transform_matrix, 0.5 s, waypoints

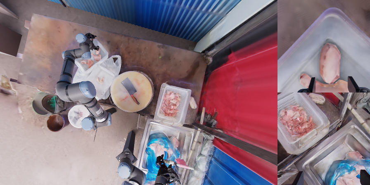R 376 -319 455, 46 1 -89, 0 -100 -1, 87. L 461 830 96, 6 6 -100, 71 -70 0, 54. Camera 507 152 1364, 2 3 -100, 78 -63 -1
right matrix: 0.890 -0.004 0.456 0.376 -0.007 -1.000 0.005 -0.319 0.456 -0.008 -0.890 0.455; gripper: 0.087
left matrix: 0.702 0.710 0.064 0.461 0.707 -0.705 0.064 0.830 0.090 0.001 -0.996 0.096; gripper: 0.054

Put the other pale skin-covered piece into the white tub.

left matrix: 0.705 0.709 -0.001 0.462 0.709 -0.705 -0.004 0.829 -0.003 0.002 -1.000 0.216
